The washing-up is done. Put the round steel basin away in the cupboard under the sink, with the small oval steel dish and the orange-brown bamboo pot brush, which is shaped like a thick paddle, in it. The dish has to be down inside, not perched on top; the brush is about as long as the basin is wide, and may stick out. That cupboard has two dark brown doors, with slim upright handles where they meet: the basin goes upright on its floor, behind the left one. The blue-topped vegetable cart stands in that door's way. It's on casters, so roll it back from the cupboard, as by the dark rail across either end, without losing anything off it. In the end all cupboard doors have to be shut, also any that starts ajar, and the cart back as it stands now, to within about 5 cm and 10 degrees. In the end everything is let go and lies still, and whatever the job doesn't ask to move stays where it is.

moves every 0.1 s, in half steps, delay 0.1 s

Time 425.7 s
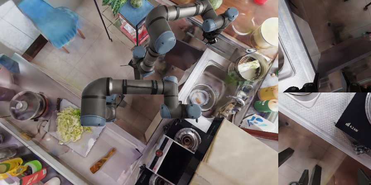C581 R567736256500600500501500400080 L640752404499600500440499580040

R496498498
hold
hold
R500504490500502500500
R496512465500512500500
R490522425500526500500
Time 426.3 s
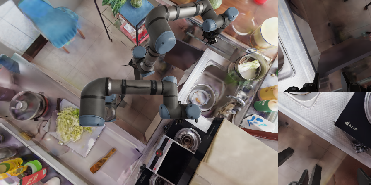C581 R566736255500600500500500400080 L640752404499600500440499580040

R479536375500544500500
R458552322500564500500
R433566273500582500500
R441556313500568500500
R413564284500580500500
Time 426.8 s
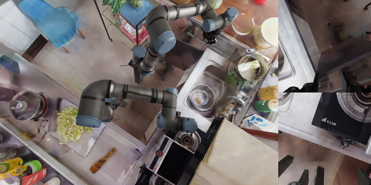C581 R561742232500600500472500404080 L640752404499600500440499580040

R381574258500594500500
R398562303500578500500
R357574272500592500500
R389556333500568500500
R341570302500586500500
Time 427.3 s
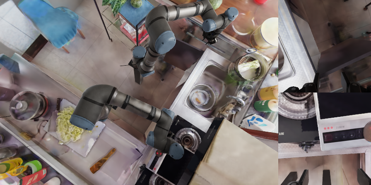C581 R544752200500600500434500425080 L640752404499600500440499580040

R375554351500566500500
R320570320500586500500
R358554365500566500500
R297570339500586500500
R340554378500566500500
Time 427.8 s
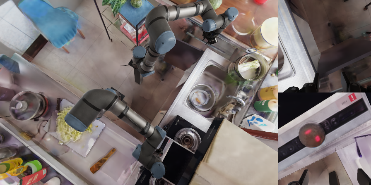C581 R522760176500600500410500456080 L640752404499600500440499580040

R281570361500586500500
R329554397500566500500
R271568387500584500500
R322552418500564500500
R269564414500580500500
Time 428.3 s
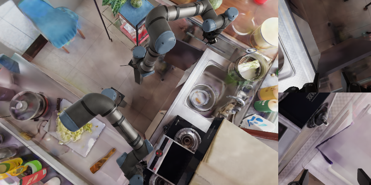C581 R495768159500600500400500490080 L640752404499600500440499580040

R228574420500592500500
R274562440500576500500
R247566451500584500500
R242566470502584499500
R296554481502566499500
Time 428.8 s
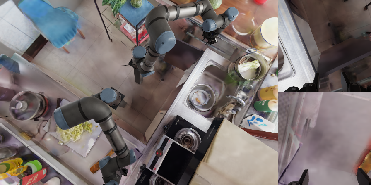C581 R460777148500600499405500532080 L640752404499600500440499580040

R294554492502566499500
R310550503500562500500
R326546508501556502500
R362536511501544502500
R408526508501530502500
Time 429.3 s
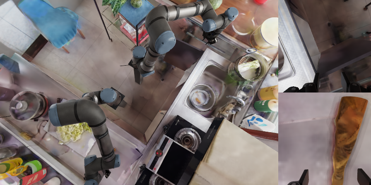C581 R426785147500600500424500565080 L640752404499600500440499580040

R445516504500518500500
R471510502500510500500
R487508500
R494506499
R497506500
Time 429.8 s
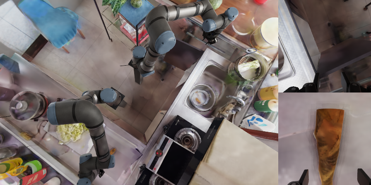C581 R420787148500600500429500570080 L640752404499600500440499580040

R499504498
hold
hold
hold
hold
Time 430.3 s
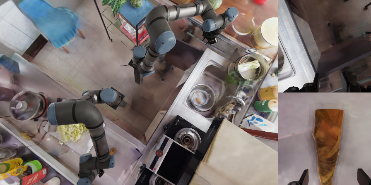C581 R419788148500600500429500571080 L640752404499600500440499580040

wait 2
R503510498
R504522495500504500500
R505534494
R507542492500508500500
R507544492500508500500
R505546494500506500500
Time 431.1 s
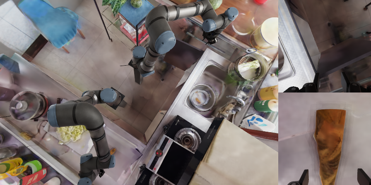C581 R420791147500600500430500572080 L640752404499600500440499580040

R505548496
R503550498
R503552500500504500500
R501550502
R501538502
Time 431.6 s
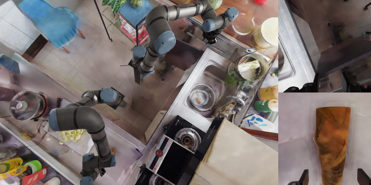C581 R420798146500600499432500573080 L640752404499600500440499580040

R501526502
R501514502503500500460
R501508502503500500460
R501504502503500500460
R501502502
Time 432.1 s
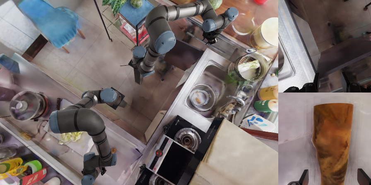C581 R420801146500600500433500574076 L640752404499600500440499580040

R501500502500500500460
R500500500500500500460
R500500500500500500460
R500500500500500500460
R500500500500500500460
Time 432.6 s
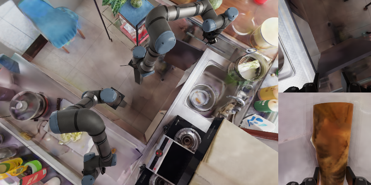C581 R420802146500600501433499574047 L640752404499600500440499580040

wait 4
R500476500
R500452500
R518424514
R535400526497500500460
R560396545496498501461
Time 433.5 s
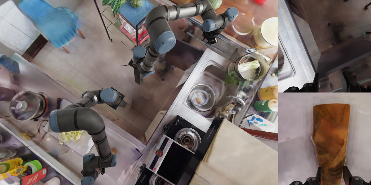C581 R421797146500600501433499574033 L640752404499600500440499580040

R579398560497498502474
R500500500500500500490
R500500500500500500495
R483516488
R488508491
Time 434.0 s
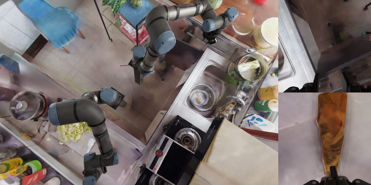C581 R427789150499600500432499574000 L640752404499600500440499580040

R494502495
R496500498
hold
hold
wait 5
R500500500500500500540
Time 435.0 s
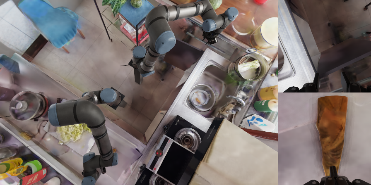C581 R426790149500600500432500574000 L640752404499600500440499580040

R500500500500500500540
R500500500500500500540
R500500500500500500540
R500500500500500500540
R500500500500500500540
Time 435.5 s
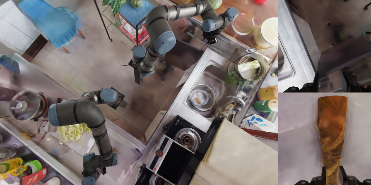C581 R426790149500600500432500574040 L640752404499600500440499580040

R500500500500500500540
R500500500500500500540
R500500500500500500536
R500500500500500500524
R500500500500500500508
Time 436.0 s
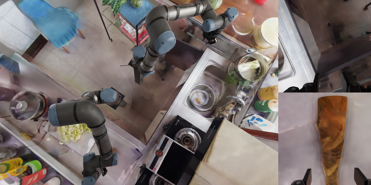C581 R426790149500600500432500574080 L640752404499600500440499580040

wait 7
R494508495
R486514488
R479520483
R478522482
R478526482500502500500
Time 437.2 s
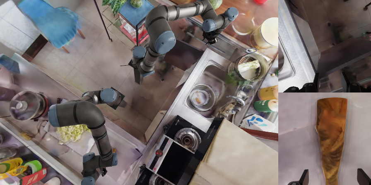C581 R424791148500600500432500574080 L640752404499600500440499580040

R482528483
R485530487
R487530487
R489528489
R490526490
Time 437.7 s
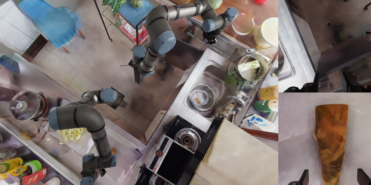C581 R421795146500600500433500574080 L640752404499600500440499580040

R491524492
R491522492
R492520493
R494518492
R495516494499502498500
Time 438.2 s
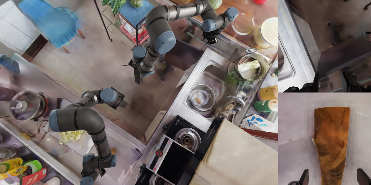C581 R420798145500600500433500574080 L640752404499600500440499580040

R495512494
R496512495
R498512497
R499512498
R500512500
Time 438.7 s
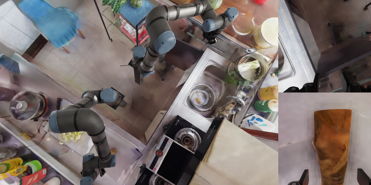C581 R420800144500600499433501575080 L640752404499600500440499580040

R501512502
R501512502
R501512502
R500512500
R500512500
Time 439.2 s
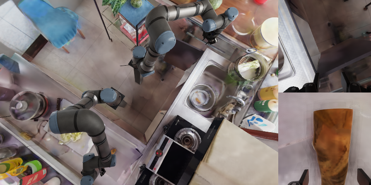C581 R420801144500600499434501575080 L640752404499600500440499580040

R500512500
R501512502
R500512503
R500512503
R500510503
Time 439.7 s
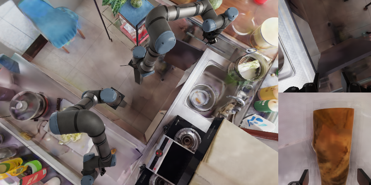C581 R420802144500600499434501575080 L640752404499600500440499580040

R500508500
R500506500
R500506500501500502460
R500504500501500502460
R500502500500500500460
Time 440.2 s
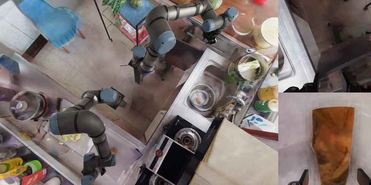C581 R420804144500600500434501575080 L640752404499600500440499580040

hold
R502500499500500500460
R502500499500500500460
R502498499500500500460
R502498499500500500460
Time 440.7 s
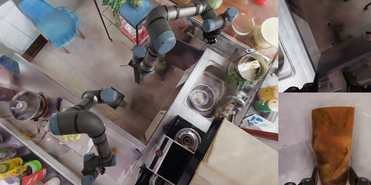C581 R419804144500600500434500575052 L640752404499600500440499580040

R500498500500500500460
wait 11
R500478500
R500454500
R523428513
R544408524502500499490
R573404539502502496490
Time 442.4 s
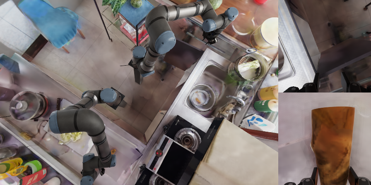C581 R420799145500600500434500575052 L640752404499600500440499580040

R596404552
R590426551
R580448547503502498490
R565468538
R556480533503502498490
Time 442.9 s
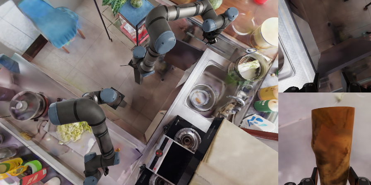C581 R433786152502600501434501576052 L640752404499600500440499580040

R549486530
R546488527
R545490526
R542490525502502499490
R542490525
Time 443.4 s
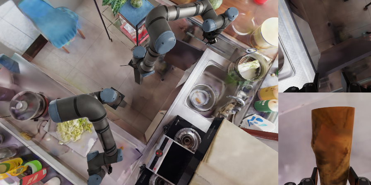C581 R439784155503600501435501576052 L640752404499600500440499580040

R542492525503502498490
R542492525
R545492526
R545492526
R545492526500500497490
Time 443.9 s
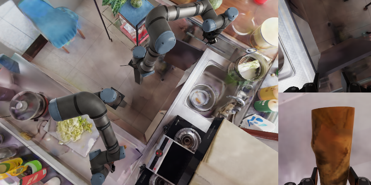C581 R446782159504600502436501577052 L640752404499600500440499580040

R545490526
R544490527500502497490
R544490527
R545492526
R545492526503502498490
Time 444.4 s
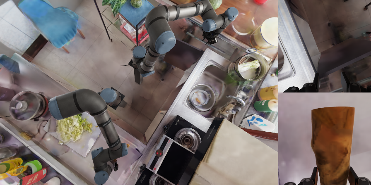C581 R451780162505600502436501577052 L640752404499600500440499580040

R545492526
R544492527
R544492527
R544492527
R544492527502502499490
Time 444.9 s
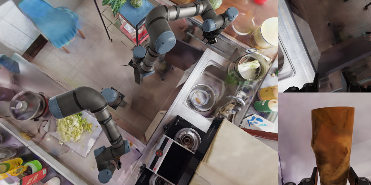C581 R458779166506600503437501577052 L640752404499600500440499580040

R544492527
R544492527
R545492526503502498490
R545492526
R545492526
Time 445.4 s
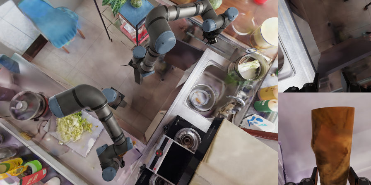C581 R465777170507600504438501578052 L640752404499600500440499580040

R544492527
R544490527
R544490527502500499490
R544490527
R544492527502502496490
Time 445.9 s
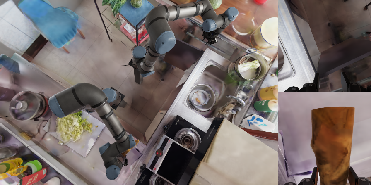C581 R471776174507600504438501578052 L640752404499600500440499580040

R544492527
R544492527
R545492526
R545492526
R545492526
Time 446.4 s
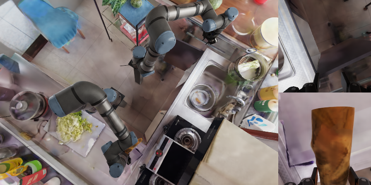C581 R477774177509600505438502579052 L640752404499600500440499580040

R544492527502500499490
R544492527
R544492527503502498490
R544492527
R544492527
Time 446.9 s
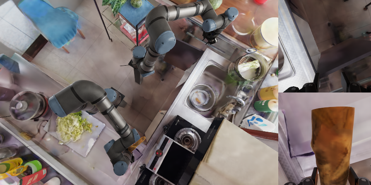C581 R483773180510599505439502579052 L640752404499600500440499580040

R544492527
R544492527
R544492527502502499490
R544492527
R544492527
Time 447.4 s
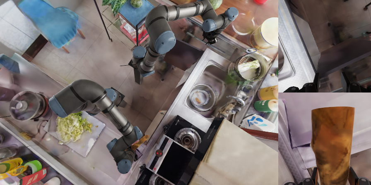C581 R490771184510599506440502580052 L640752404499600500440499580040

R544490527503502498490
R544490527
R544490527
R544490527
R544490524
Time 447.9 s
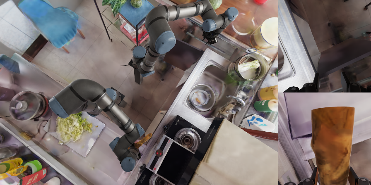C581 R496770188511599507440501580052 L640752404499600500440499580040

R544490524502500499490
R544490524
R544490524502502496490
R545490526
R545488526
